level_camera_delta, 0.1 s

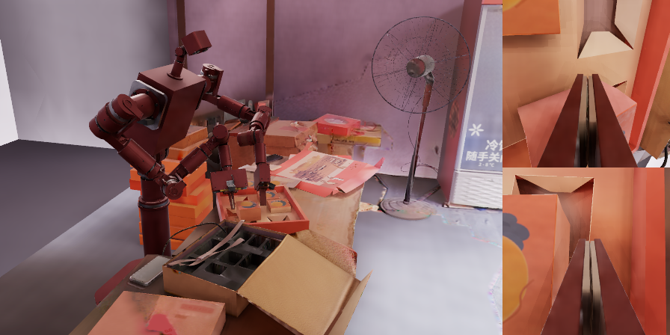R -73 762 1645, 16 83 -53, -97 4 -24, 0. L 48 761 1680, 5 80 -59, 15 -59 -79, 0. Camera 846, 0 34 94, 100 0 0

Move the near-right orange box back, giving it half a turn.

R501500502500503500500 L500500498500500500500
